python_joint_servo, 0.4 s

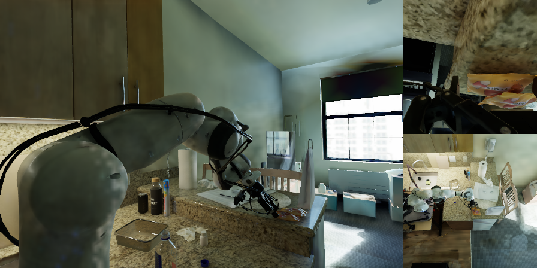R joints -10 64 24 -64 -73 112 114, 790 -92 134, 16 -66 -73, 96 26 -3, 88. Camera -120 -338 490, 81 59 1, 59 -81 -2
arm.servo_j([-0.176, 1.112, 0.427, -1.114, -1.281, 1.947, 1.993])
arm.gripper.move(0.088)

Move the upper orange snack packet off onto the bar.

arm.servo_j([-0.185, 1.116, 0.427, -1.117, -1.282, 1.988, 2.011])
arm.gripper.move(0.078)
